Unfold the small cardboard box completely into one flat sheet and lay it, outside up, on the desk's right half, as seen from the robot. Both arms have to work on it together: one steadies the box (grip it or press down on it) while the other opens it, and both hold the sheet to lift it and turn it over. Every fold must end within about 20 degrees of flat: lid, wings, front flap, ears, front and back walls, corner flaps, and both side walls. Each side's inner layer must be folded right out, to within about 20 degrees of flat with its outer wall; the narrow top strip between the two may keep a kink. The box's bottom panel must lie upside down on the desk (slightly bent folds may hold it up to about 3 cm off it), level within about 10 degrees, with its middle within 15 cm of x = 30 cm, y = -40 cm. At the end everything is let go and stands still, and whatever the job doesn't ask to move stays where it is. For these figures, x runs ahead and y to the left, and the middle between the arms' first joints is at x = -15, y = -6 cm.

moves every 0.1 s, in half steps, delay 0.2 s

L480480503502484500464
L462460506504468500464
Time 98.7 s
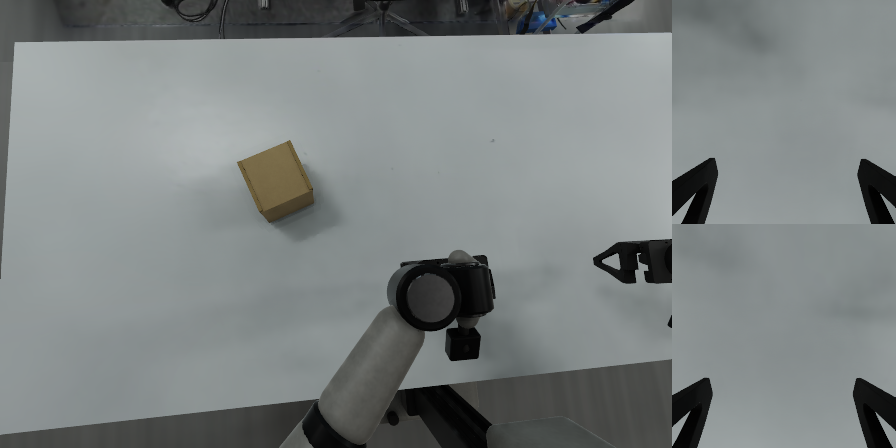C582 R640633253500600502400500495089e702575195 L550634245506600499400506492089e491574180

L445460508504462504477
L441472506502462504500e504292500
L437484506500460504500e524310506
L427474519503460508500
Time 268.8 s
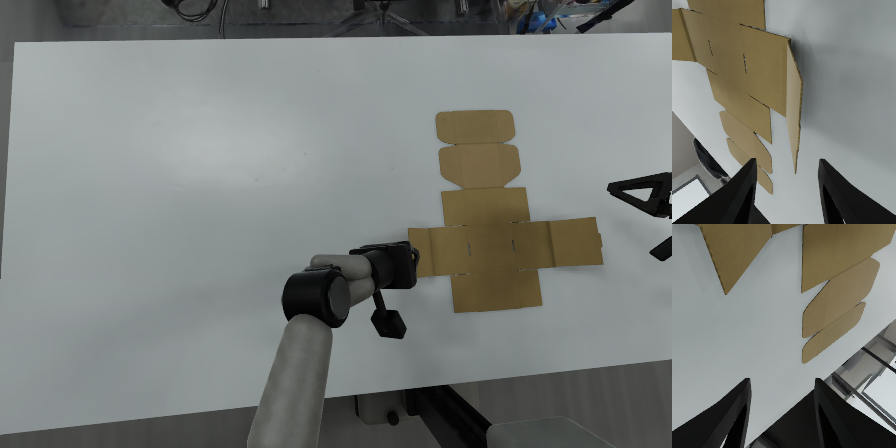C582 R639632285441573536422437500039e691544207 L538634257568569524430571496038e491555181

R509494483 L503514492501498490500
R505494482502498504500 L504502500
R504498474502498506500 L508496505
R510502471500498506500 L510492507
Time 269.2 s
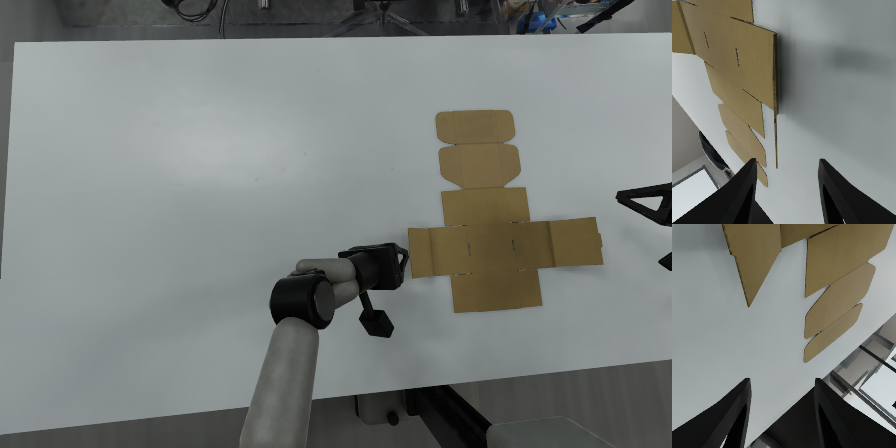C582 R641631281439571535424435500039e694544204 L536637256570567525432573495038e490558180

R512500473500498506500 L510492507
R510498473502498506500e518504475 L510492505
R508498472502498506500e518506473 L508494503e496512494
R512502473 L506496502e496514494
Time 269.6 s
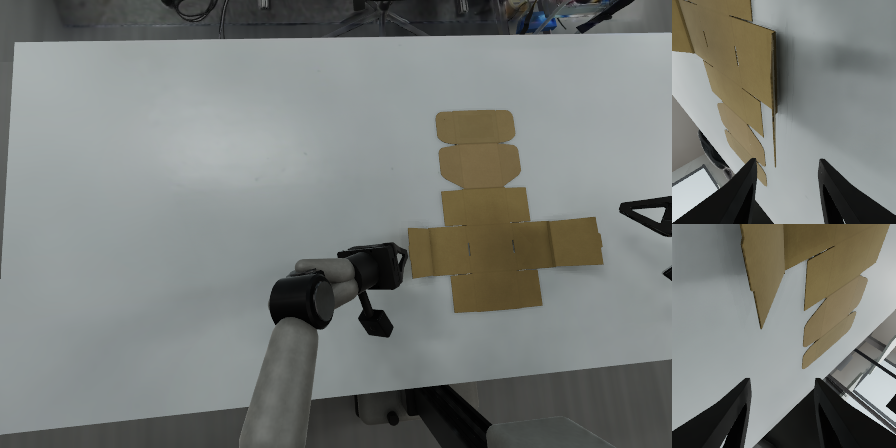C582 R643632276436569534426432498039e695544201 L536637256570566526432574496038e490558180

R509500479500500504500 L503506492
R501496484502500506500 L503510488
R499502484
R497504480500498504500 L498496504
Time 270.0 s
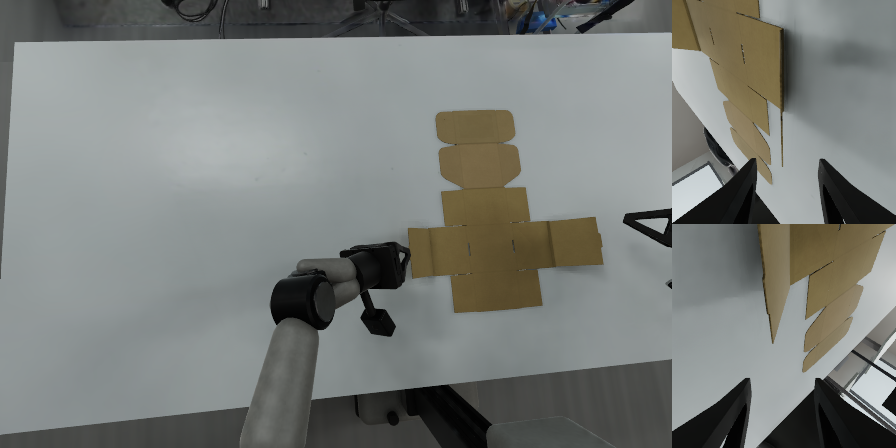C582 R645633272434567535428431498039e697545198 L537637255572565525434575496038e490559179

R497502484
R499500486502498504500e511508487
R499500486e511510487
R501502486500500504500
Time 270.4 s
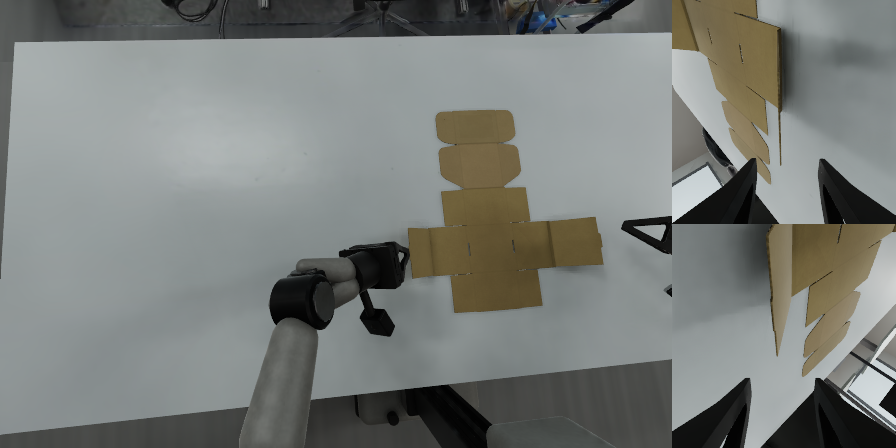C582 R645634269433566534429429497039e698545196 L537637256571565526433575496038e490559179

R501502486 Le496510496
R497498490500498504500 Le496512494
R497498490 L500506494
R497498490 L503508492
